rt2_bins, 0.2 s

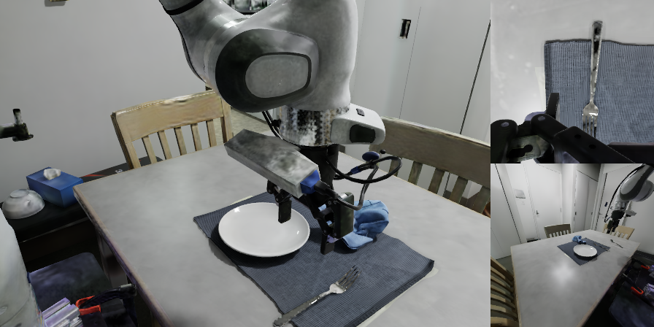R 408 -110 165, 3 1 -100, 1 100 1, 88. Camera 50 -442 528, 53 72 -45, 80 -59 0

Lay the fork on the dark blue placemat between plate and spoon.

0 129 128 127 128 129 128 1
